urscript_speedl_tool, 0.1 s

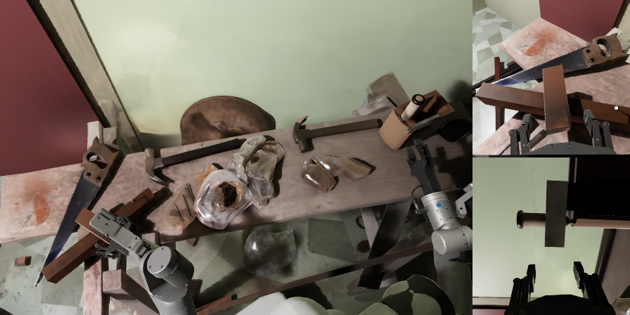R 488 840 475, -15 -2 99, 7 100 4, 51. L -314 861 245, -72 54 44, 52 0 85, 71. Camera 989, 0 88 47, 100 0 0

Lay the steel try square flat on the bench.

speedl(in_tool([0.040, -0.003, -0.002, 0.00, 0.02, 0.12]), a=5) # right
rq_move(80) # right
speedl(in_tool([0.000, 0.000, 0.000, 0.00, 0.00, 0.00]), a=5) # left
rq_move(1) # left
